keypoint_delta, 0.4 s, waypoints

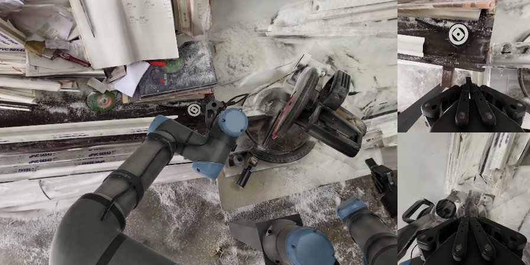R 573 828 145, -12 46 88, 39 84 -38, 0. L 89 987 258, -12 99 11, 96 9 26, 1. Camera 1023, 5 96 27, 100 -5 0

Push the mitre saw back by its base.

R548624576486506494483507493 L500500500496499499504500501
